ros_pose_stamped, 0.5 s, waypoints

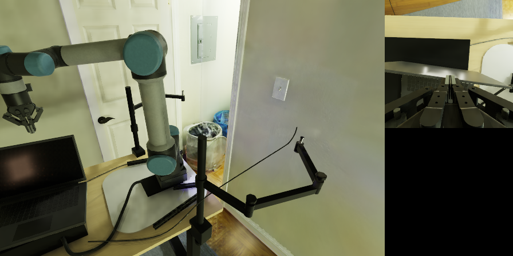R -112 -519 293, 1 0 -100, -11 99 0, 1. Camera 785 -245 687, -78 38 -49, 43 90 0
pose: {position: {x: -0.1120, y: -0.5191, z: 0.2934}, orientation: {x: -0.054, y: 0.999, z: 0.000, w: 0.003}}
gripper: {position: 0.0012}

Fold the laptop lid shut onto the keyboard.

pose: {position: {x: -0.1337, y: -0.5542, z: 0.2914}, orientation: {x: 0.015, y: 1.000, z: 0.004, w: 0.002}}
gripper: {position: 0.0000}
